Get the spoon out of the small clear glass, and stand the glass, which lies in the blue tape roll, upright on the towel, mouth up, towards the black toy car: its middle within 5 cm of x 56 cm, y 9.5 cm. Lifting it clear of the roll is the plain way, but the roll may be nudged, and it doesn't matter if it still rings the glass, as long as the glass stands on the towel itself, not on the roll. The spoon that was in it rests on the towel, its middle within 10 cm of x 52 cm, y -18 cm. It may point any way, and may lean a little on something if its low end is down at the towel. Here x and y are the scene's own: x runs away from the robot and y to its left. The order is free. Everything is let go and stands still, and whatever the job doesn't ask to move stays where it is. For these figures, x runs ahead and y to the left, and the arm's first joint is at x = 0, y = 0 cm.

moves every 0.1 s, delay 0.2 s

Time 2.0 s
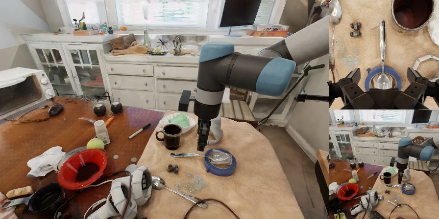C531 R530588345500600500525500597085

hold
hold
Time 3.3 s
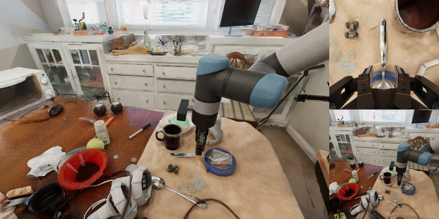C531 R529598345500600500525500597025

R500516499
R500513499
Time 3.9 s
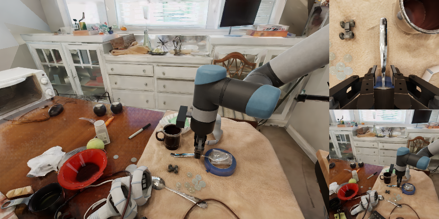C531 R529603344500600500524500597025

R500503500500500500475
R500502500500500500475
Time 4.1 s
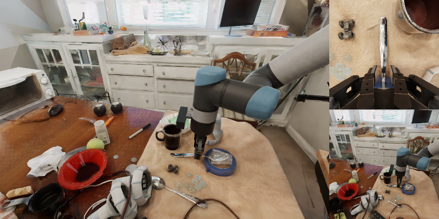C531 R529603344500600500524500597025

hold
R501501500499500500490
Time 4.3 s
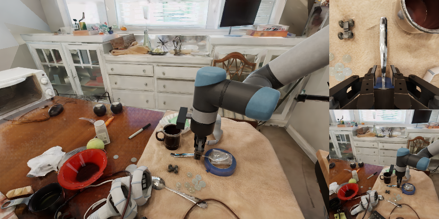C531 R529604344500600500524500597010

R501500499499500500490
R497498500500500501490
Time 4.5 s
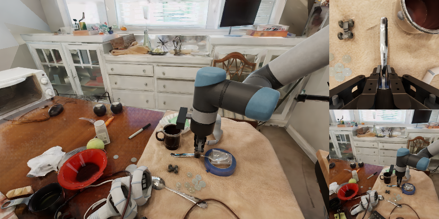C531 R529604344500600500524500597010

R494496501501501503490
R490492502501500506490
R486488503502500509490
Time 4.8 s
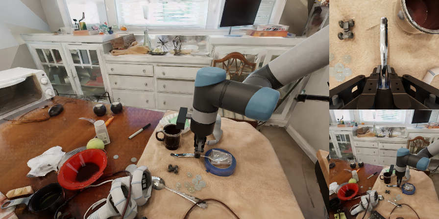C531 R528604344499600500524500597010

R483485503503499511490
R481482504503498512490
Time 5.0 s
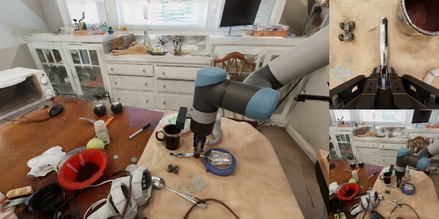C531 R527603344497600500524500597010

R485484503503499510490
R485484503503498510490
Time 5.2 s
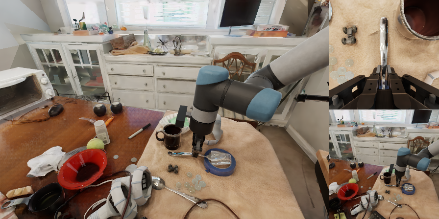C531 R525602345493600501523500597010

R485483503503498510490
R483482504503498511490
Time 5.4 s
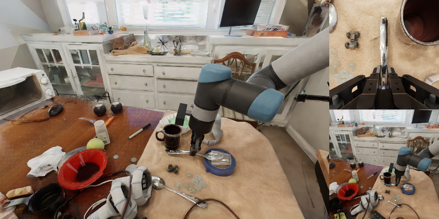C531 R523600345488599503522500597010

R482481504503498512490
R481481504503498511490
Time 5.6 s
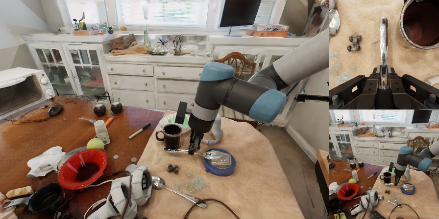C531 R522599345485599503522500598010

R481481504502498511490
R483480504502498508490
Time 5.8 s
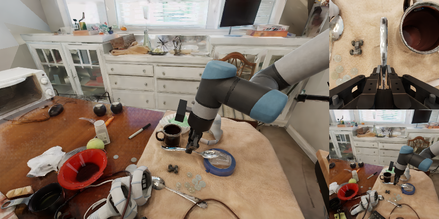C531 R519597345480598504521500598010

R484480504501499506490
R488477504501499501490
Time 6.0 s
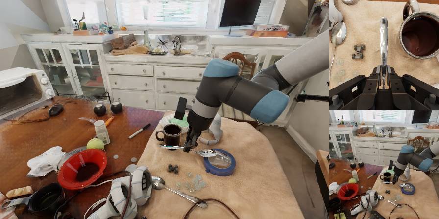C531 R517596346476597504520500598010

R490474504500500497490
R493477503500500496490
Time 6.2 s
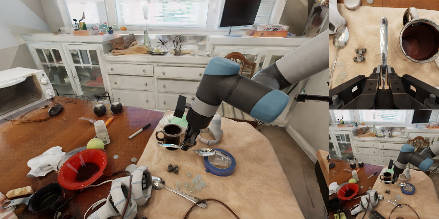C531 R516594346474597504519501598010

R495481503500500496490
R497486502
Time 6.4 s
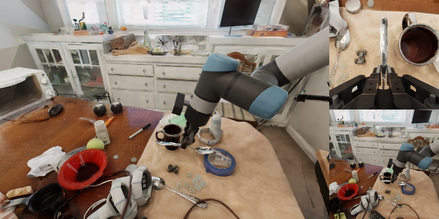C531 R515592346476597504519501598010

R497490502
R498492502
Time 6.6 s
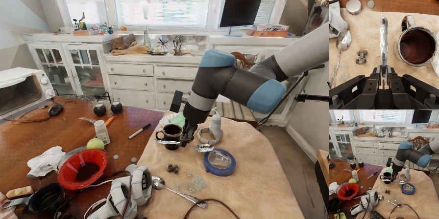C531 R515590346478598503519501598010

R498493502
R498494502
